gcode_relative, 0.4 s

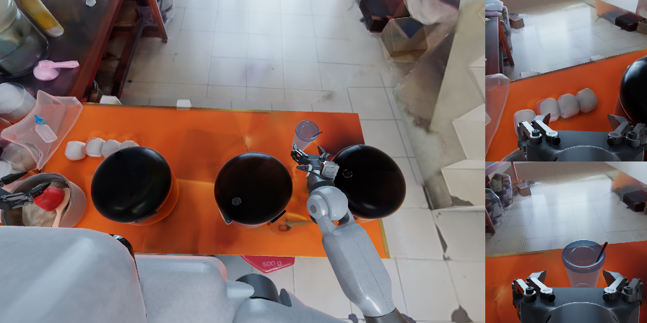R 481 -424 202, 84 -3 -53, -7 -100 -5, 89. L 298 459 267, 76 -29 -59, -37 -93 -2, 89. Camera 107 -175 931, 38 -1 -92, 3 -100 2

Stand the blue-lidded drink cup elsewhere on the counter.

T1 G91 G1 X29.1 Y-2.5 Z-57.9 A0.7 B0.0 C-0.8 S89.4
